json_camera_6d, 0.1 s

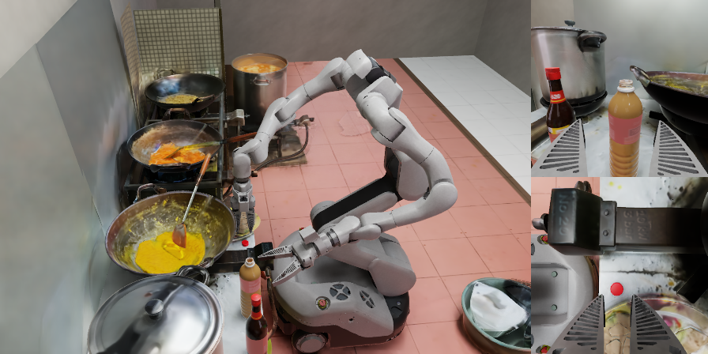R -91 224 1985, 1 88 48, -99 6 -9, 45. L 8 323 1617, -90 41 -17, -38 -52 77, 119. Camera 1382, 0 -83 -56
{"right": {"position": [-0.091, 0.224, 1.985], "rotation": [0.102, 0.473, -0.875, -0.995, 0.056, -0.085], "gripper": 0.045}, "left": {"position": [0.008, 0.323, 1.617], "rotation": [-0.225, -0.752, -0.620, -0.378, -0.519, 0.766], "gripper": 0.119}}

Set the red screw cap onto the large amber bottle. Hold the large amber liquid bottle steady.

{"right": {"position": [-0.089, 0.225, 1.986], "rotation": [0.101, 0.474, -0.875, -0.995, 0.057, -0.084], "gripper": 0.046}, "left": {"position": [0.006, 0.323, 1.623], "rotation": [-0.228, -0.747, -0.625, -0.372, -0.526, 0.765], "gripper": 0.120}}
